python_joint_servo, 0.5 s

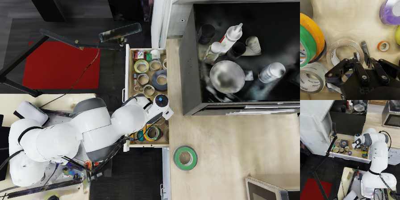R joints 12 55 9 -106 -25 160 40, 541 231 -116, 0 0 -100, 1 100 0, 23. Camera 481 37 1091, 0 22 -97, 100 -1 0
arm.servo_j([0.206, 0.968, 0.158, -1.849, -0.430, 2.795, 0.703])
arm.gripper.move(0.023)

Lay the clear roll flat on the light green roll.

arm.servo_j([0.198, 0.862, 0.176, -1.942, -0.422, 2.783, 0.711])
arm.gripper.move(0.000)
